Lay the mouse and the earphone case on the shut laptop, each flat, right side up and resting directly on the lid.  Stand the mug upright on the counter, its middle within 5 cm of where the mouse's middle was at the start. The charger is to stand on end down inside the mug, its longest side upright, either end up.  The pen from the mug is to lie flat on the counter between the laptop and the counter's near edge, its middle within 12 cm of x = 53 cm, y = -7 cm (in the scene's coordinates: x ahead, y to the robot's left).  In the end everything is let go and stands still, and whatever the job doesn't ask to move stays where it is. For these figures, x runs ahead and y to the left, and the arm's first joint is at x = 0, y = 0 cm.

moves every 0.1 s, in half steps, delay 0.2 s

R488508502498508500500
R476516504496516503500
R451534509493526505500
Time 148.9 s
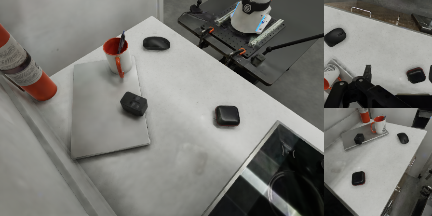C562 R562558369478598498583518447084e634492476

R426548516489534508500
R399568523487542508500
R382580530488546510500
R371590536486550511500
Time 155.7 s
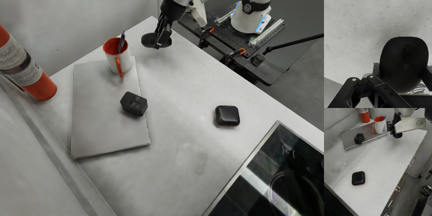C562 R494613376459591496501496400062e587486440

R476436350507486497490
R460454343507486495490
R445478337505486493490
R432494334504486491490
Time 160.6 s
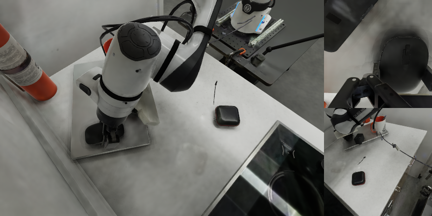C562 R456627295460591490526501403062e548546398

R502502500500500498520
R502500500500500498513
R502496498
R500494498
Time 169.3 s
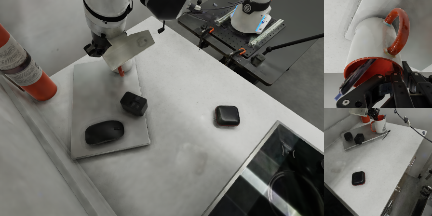C562 R455606357470590532427500431007e558509417

R623462572500452498494
R635466589500446500494
R631476602500440502494
R624482607501438504494
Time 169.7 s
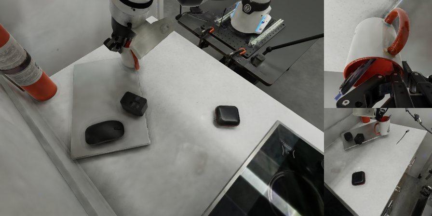C562 R469605363467591525441501419007e569498425

R602486601501442506494
R582488590501446506494
R554486571501454506494
R531484555501458508494
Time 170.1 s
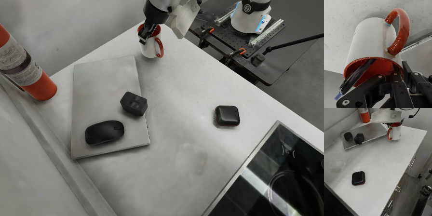C562 R487609377463592514464500407007e583488436

R509482535501466508494
R493484520502472510494
R483484507501480508494
R478488500503486507494
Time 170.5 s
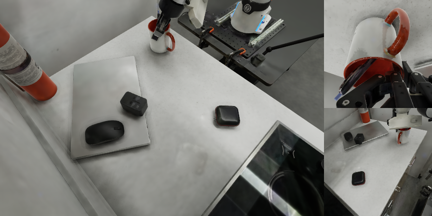C562 R494613385461592508479500402007e590486441

R475494499503490506494
R475500499503492506494
R475502497501494506494
R475506497
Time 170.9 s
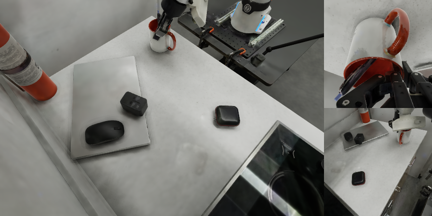C562 R494613385459591506484500401007e590485441

R477506496
R477506496
R479506496
R479506496
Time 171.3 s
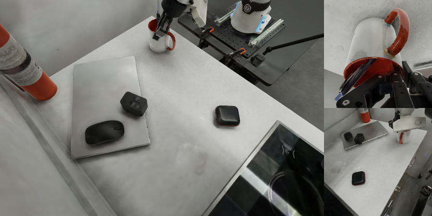C562 R493613385458590506485499401007e590485441

R479506496
R479506496
R479506496
R479506496
R479506496502498500528
R479506496502498500528
R479506496502498500527
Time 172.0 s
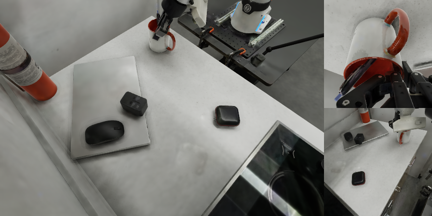C562 R493613385458590506485499401007e590485441

R475498495500498502518
R472488491501498504509
R474484491
R482486491
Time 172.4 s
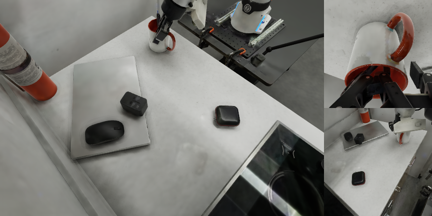C562 R493616386459591506484500401035e588486441

R491492494
hold
hold
R503502504
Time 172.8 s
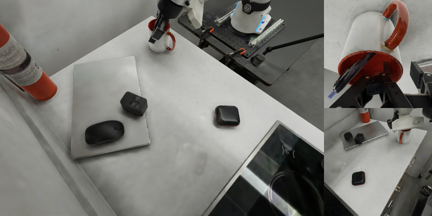C562 R490614384457590506485499401035e587486440

R503500506
R503480506
R503460504
R503438504500506500500
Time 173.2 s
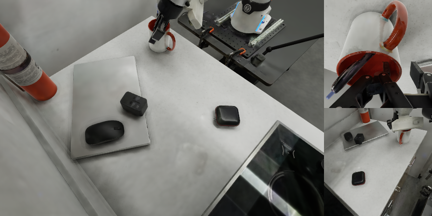C562 R490614384457590506486500401035e588486441

R507420503498510498500
R513408502495526497500
R521406502495538495500
R527410505493556493540
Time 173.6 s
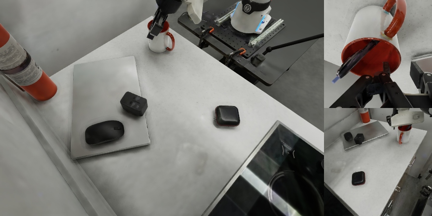C562 R489606385458590508482500402035e592485442

R534418506490570492540
R533434512488580492540
R532448516486586490538
R529468527486588490529
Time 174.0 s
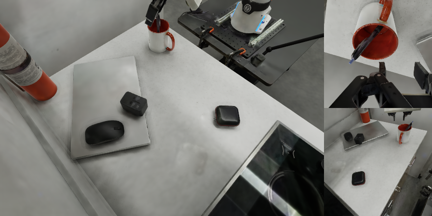C562 R491594387464591518454499411055e597484443

R527482534486590490520
R522500541486588490511
R517514548486588490500
R511526547486580490500
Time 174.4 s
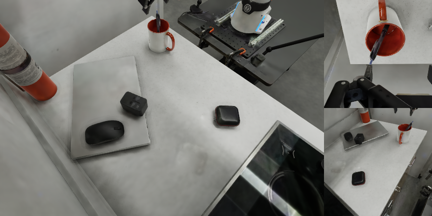C562 R494589393476593527421498438084e598484443

R508534543486574490500
R506536533488562490500
R506536523488552492500
R508530511491540494500
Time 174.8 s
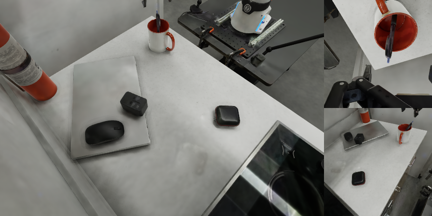C562 R494593402489595529405498469084e595484443

R509526502491532494500
R509516494493524495500
R508508490493516495500
R508504490493512495500
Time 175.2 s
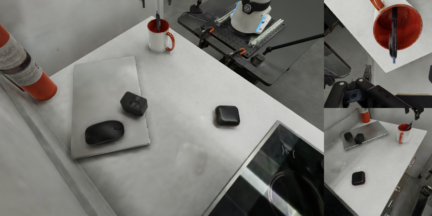C562 R494597405494596529401499484084e592485443

R508502490493510495500
R508502490495510497500
R508502490495508497500
R506500491495506497500
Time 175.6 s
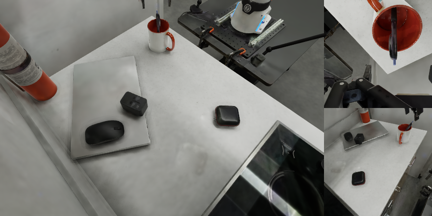C562 R494597404495596528401499486084e592485443

R507500493
R503500495
R504500497
hold
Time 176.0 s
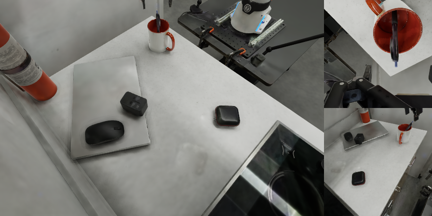C562 R495597404497596526401500489084e591485443

hold
hold
hold
hold
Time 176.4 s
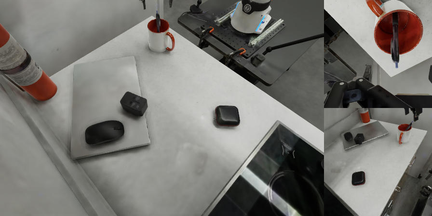C562 R495597403497596526401500489084e591485443

R500514502500506500460
R502528502500514500460
R503542504500512500460
R501550504500508500460
R499546504500504502468
